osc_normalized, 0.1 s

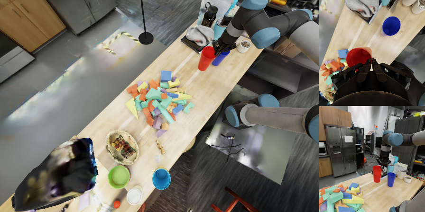R 360 -134 272, 7 2 -100, -93 -36 -7, 3. Camera 407 477 917, 14 -26 -95, -88 -47 0

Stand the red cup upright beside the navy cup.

[-0.074, -0.042, -0.038, 0.002, -0.003, -0.041, 1.00]
